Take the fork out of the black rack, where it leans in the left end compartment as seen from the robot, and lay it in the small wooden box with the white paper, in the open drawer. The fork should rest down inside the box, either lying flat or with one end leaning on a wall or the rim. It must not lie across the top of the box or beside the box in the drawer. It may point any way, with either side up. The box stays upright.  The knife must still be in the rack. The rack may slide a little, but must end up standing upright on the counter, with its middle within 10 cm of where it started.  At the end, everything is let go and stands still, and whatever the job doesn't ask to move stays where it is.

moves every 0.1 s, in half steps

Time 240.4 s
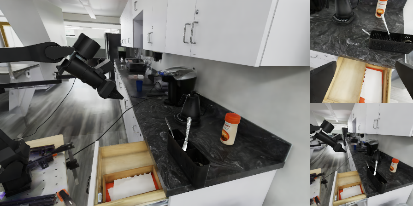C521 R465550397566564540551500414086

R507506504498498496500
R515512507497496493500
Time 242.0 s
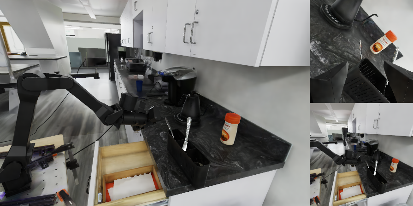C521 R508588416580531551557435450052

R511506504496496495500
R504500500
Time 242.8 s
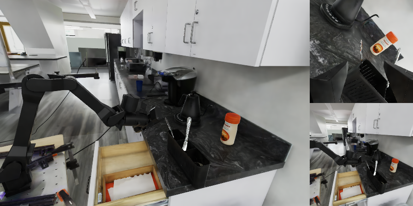C521 R510589417580530552557434451052

R528520519501500498492
R540526526501500498492
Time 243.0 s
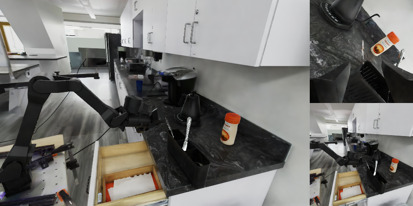C521 R513591419580530552557434451043

R542528527500500500495
R539522524
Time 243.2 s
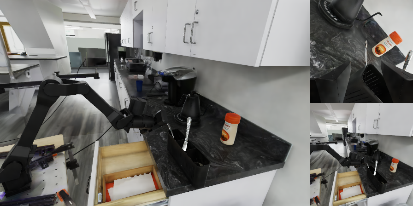C521 R517594422580530552557434451041

R534514521498500499493
R529510518
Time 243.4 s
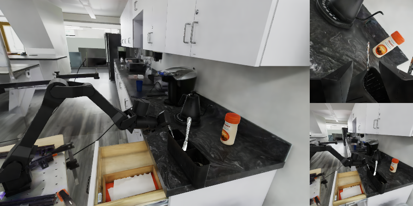C521 R520596424580530552557433452037

R521506512501500498462
R514504508501500498463
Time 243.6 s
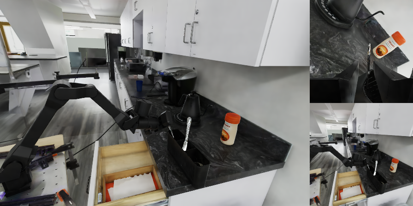C521 R522596425580530552556433451012

R507502504500500500478
hold
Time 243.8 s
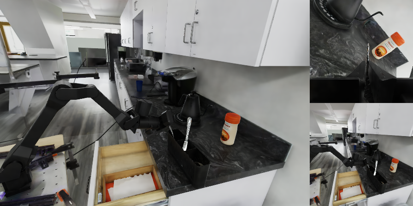C521 R523596425580529552556433451002

hold
hold
